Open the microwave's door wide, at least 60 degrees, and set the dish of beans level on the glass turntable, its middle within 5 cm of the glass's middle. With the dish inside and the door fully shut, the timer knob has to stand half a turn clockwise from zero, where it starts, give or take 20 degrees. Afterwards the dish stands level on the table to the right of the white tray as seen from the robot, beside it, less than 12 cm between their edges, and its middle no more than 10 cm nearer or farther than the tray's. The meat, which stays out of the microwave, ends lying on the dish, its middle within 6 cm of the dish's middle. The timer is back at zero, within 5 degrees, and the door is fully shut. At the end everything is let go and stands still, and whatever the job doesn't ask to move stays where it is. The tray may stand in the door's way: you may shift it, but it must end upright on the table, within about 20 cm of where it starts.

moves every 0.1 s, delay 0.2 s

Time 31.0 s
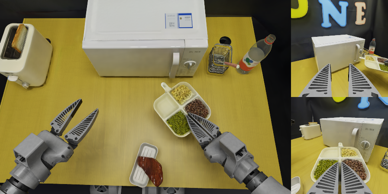C572 R532660284449542575583500556003e575637138 L453636288547530583587499451054e359618152 E500530

R523498490500514500496 L527498522
R523498490500514500496 L528498522
R521497492500512501497 L527498522501498500500
R520497493500510501497 L527499522501497500500
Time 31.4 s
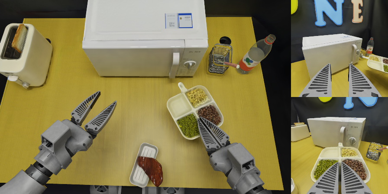C572 R542660280464543583592500540003e567638128 L466638295549532581586499448054e361623170 E500530

R518497494501509500496 L528500521502497500500
R512497495501507500496 L528501519502496500500
R508497497501505501497 L529503518501495500500e537524526
R506497498500504501497 L529503518501496499500e539522524
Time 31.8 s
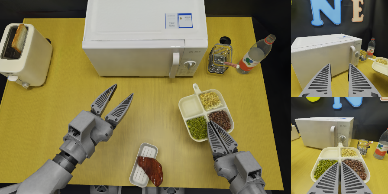C572 R550659277476543587596500526003e561638122 L479640302547531583587500451054e371631184 E500530

R504497499 L531504517500496499500
R500496500 L531506517500495500500
R500496501 L531505517500496500500
R500496501 L530505517500496499500
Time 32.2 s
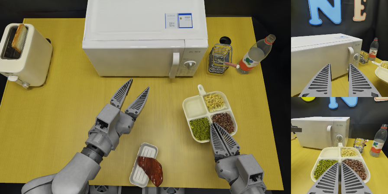C572 R552660276480543588598500522003e558638121 L492643308542531585590500455054e386639194 E500530

R500496501 L529505517501495499500
R500496501 L526504515501496499500
R501497501 L517502510
R501498501 L513502509500497500500e523505502
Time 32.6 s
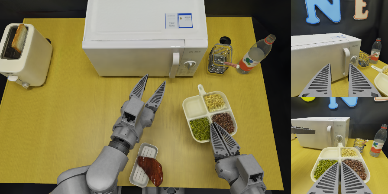C572 R552659276480543588598500522003e558638121 L505646313538531587592500460054e400642201 E500530

R500498501 L512503508500497500500e524505500
L515507504
L511507504499498500500
L508503505
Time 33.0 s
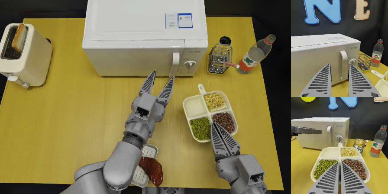C572 R552659276480543588598500522003e558638121 L511647317536530588593500463054e409643203 E500530

L505501504
L502502503
L502502503e509504495
L503502503e511504494
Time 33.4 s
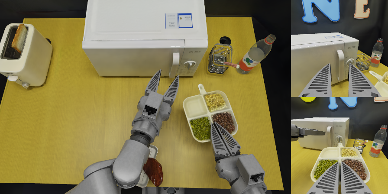C572 R552659277480543588598500522003e558638121 L515648318535531588593500464054e414643204 E500530

L504507500499499500500
L503507501
L502505501
L499502501
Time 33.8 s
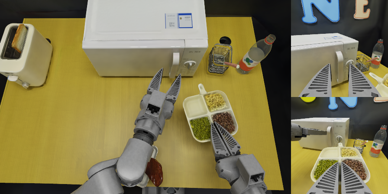C572 R552659277480542588598500522003e558638121 L517648319534531589593500464054e417643204 E500530

L497501501
L497501501
L497501501
L497501501
L498502500
L498502500
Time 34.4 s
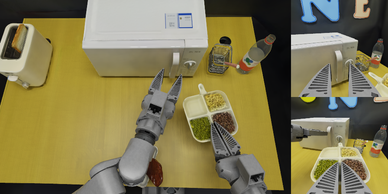C572 R552659277480542588598500522003e558638121 L517648319534531589593500464054e418643204 E500530

L499502500
hold
hold
hold
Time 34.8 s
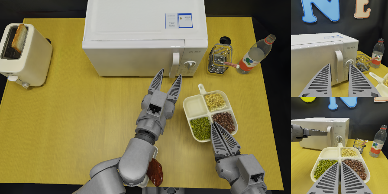C572 R552659277480542588598500522003e558638121 L517648320534531589594500465054e418643204 E500530

L505505513
L510510526
L511506526
L510502522501500499492
L510502521501500499492
L508500515500500500494
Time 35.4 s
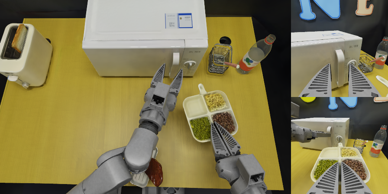C572 R552659277480542588598500522003e558638121 L519653328533531589594500465052e420641208 E500530

L505498509
L504497504500500499491
L502498501501500499492
L502497500
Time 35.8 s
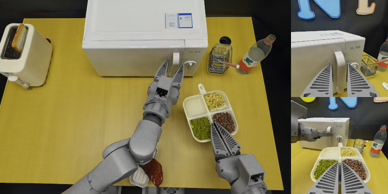C572 R552659277480542588598500522003e558638121 L521654333533531589594500466041e423639211 E500530

hold
hold
hold
L501500500500501500465
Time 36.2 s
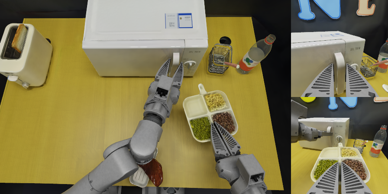C572 R552659277480542588598500522003e558638121 L522653333533530590594500466035e423639211 E500530

L500500500500500500465
L498500501500500500478
L499500501500500500478
L499500501500500500478
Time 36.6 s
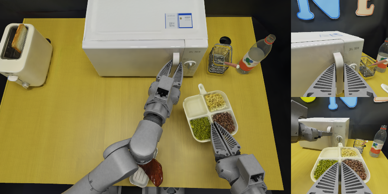C572 R552659277480542588598500522003e558638121 L522653333534530589594500465023e422639211 E500530

L498500495500501500490
L497500490499503500490
L495500478499508501490
L494500469500511500490
L491500465500512500490e462508480
L489501464500513500490
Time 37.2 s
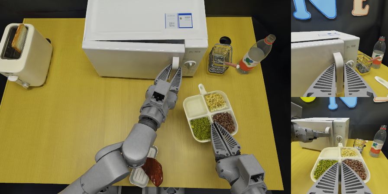C572 R552659277480542588598500522003e558638121 L521653327540531586591500458023e416640209 E500530

L488501464500513500490
L486501465500513500490
L484501466500513500490
L483501465500513500490
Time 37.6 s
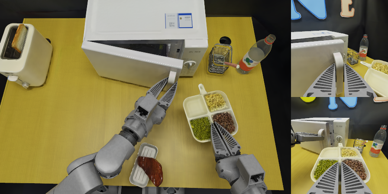C572 R552659277480542588598500522003e558638121 L517653313555531577581500442023e400641202 E500530

L489501478500508501490
L487501479500508501490
L483500473500511500490e467486482
L479501468500513500490e463481478
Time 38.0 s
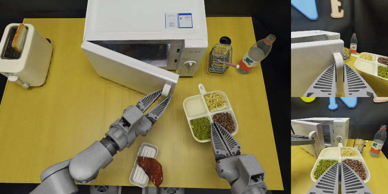C572 R552659277480542588598500522003e558638121 L512653301566531568572500430023e385637196 E500530

L486501480500508500490
L485501481500508500490
L479500475500511500490
L475501471500513500490
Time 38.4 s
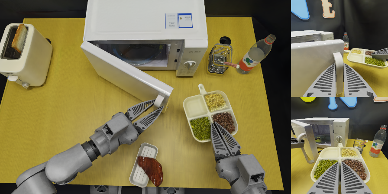C572 R552659277480542588598500522003e558638121 L506653292576531558561500420023e373631190 E500530

L483501482500508500490
L482501483500508500490
L476500479499511500490
L472501476499513500490
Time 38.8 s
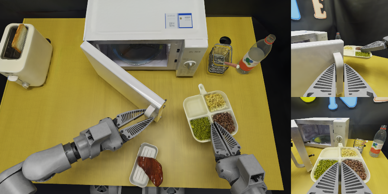C572 R552659277480542588598500522003e558638121 L498653283583530546548500412023e363621185 E500530

L482501485500508500490
R487501506 L481501486500508500490
R474503512 L473500482499511500490
R468502515 L468501480499513500490e492485494
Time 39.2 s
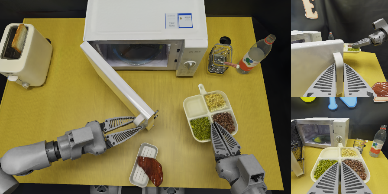C572 R551659277480542588598501521003e558638121 L489653276589530533535500406023e358613182 E500530

R482499511 L480501488500507500490e497494495
R481499511 L480501490500507500490
R474503514 L472501486500511500490
R468502516 L467500485500513500490
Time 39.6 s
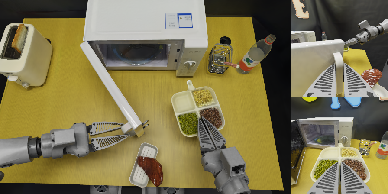C572 R541660281480543588598501522003e556642127 L479653270593530521522500402023e355608181 E500530

R470500517 L471500489500511500490
R470501517 L474500492500510500490
R471501517501501499496 L476500492500509501490
R471501518 L481500495500507501490
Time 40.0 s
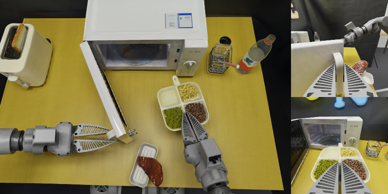C572 R528662287480543588598501522003e553646134 L467653265595530506506500400023e355606183 E500530

R470501518 L486500496500506500490
R471501518 L488500497500505500490e500489513
R473501516 L493500498500503500490e498485511
R477501514 L495500499
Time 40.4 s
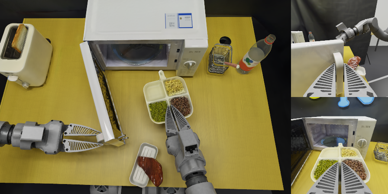C572 R514663293480542588598500522003e548650142 L459653263595530497497500400023e355605186 E500530

R482501512 L498500499
R486501510500502500497
R489501507
R492501505 Le499491505
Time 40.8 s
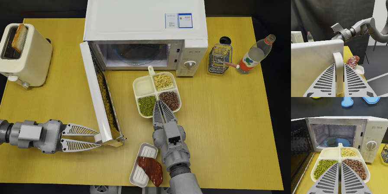C572 R505663298481542589598500521003e542653149 L458653262595530495495500400023e355602189 E500530

R494502504 Le498489505
R494502504
R495501503
R496501503
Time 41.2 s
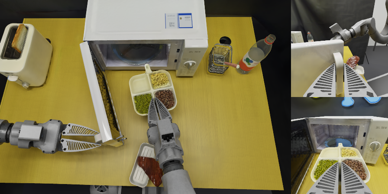C572 R502664300482542589598501520003e539653151 L458653262595530495495500400023e354600190 E500530

R495502503
R495502503
R496502502
R498502501 Le499494503
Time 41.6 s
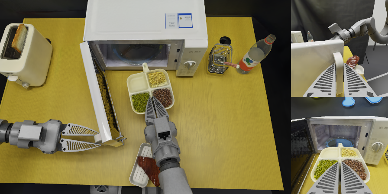C572 R499664301482542589598501520003e538654153 L458653262595530495495500400023e354599190 E500530

Le499494503
hold
hold
hold
